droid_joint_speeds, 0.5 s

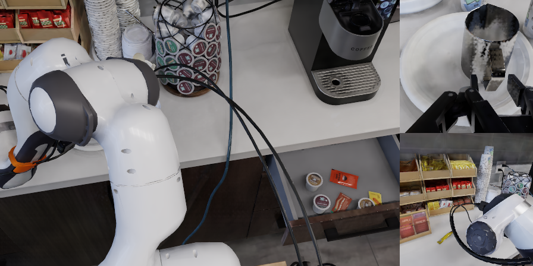R joints 4 43 40 -113 -84 98 -32, 536 216 56, 46 -66 -59, -82 -57 0, 42. Camera -212 -27 1107, 55 -8 -83, -14 -99 0

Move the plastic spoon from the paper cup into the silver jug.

[-0.01, -0.08, 0.05, -0.02, 0.07, -0.02, -0.04, 0.54]
